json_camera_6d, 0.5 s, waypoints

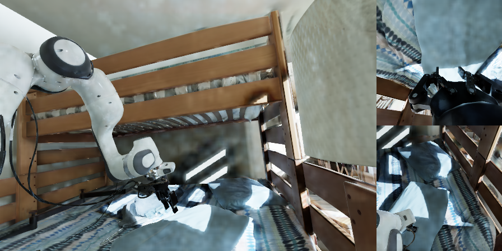R -76 375 740, 36 92 12, -64 15 75, 63. Camera 502, -9 -99 10
{"arm": {"position": [-0.076, 0.375, 0.740], "rotation": [-0.679, 0.349, -0.645, -0.639, 0.151, 0.754], "gripper": 0.063}}

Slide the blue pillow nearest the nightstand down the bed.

{"arm": {"position": [-0.093, 0.352, 0.719], "rotation": [-0.690, 0.344, -0.637, -0.631, 0.144, 0.762], "gripper": 0.087}}
